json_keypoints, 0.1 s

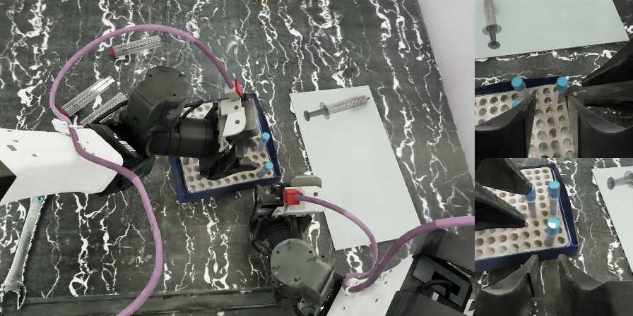R 261 -126 59, 98 11 -18, 11 -99 -1, 24. L 307 -92 96, 11 -96 -27, -99 -10 -3, 37. Camera 23 15 703, 41 -13 -90, 1 -99 14
{"right": {"points": [144.0, -139.7, 80.5, 258.8, -104.3, 59.3, 263.8, -147.8, 58.7]}, "left": {"points": [294.0, 22.5, 128.3, 278.6, -95.4, 95.4, 335.1, -89.6, 97.2]}}

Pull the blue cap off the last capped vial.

{"right": {"points": [142.5, -140.6, 80.0, 257.4, -105.8, 58.9, 262.2, -148.6, 58.2]}, "left": {"points": [291.0, 22.3, 127.8, 272.3, -94.9, 93.5, 330.2, -89.8, 94.0]}}
